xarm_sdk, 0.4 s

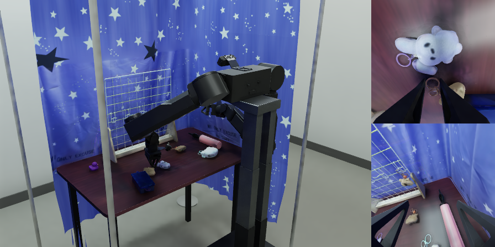R 445 -235 228, 94 -1 -35, -12 -95 -30, 99. L 406 216 29, -1 0 -100, -96 27 1, 30. Camera -984 1163 881, 72 -61 -34, -65 -76 0
right.set_servo_cartesian([445.3, -234.9, 227.7, -139.7, -62.9, -44.3])
right.set_gripper_position(842)
left.set_servo_cartesian([406.2, 216.1, 28.7, 179.6, -0.1, -105.5])
left.set_gripper_position(252)

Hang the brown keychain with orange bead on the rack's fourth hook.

right.set_servo_cartesian([444.0, -235.2, 225.5, -139.7, -62.8, -44.2])
left.set_servo_cartesian([406.7, 184.7, 36.9, 183.2, -4.0, -105.3])
left.set_gripper_position(230)
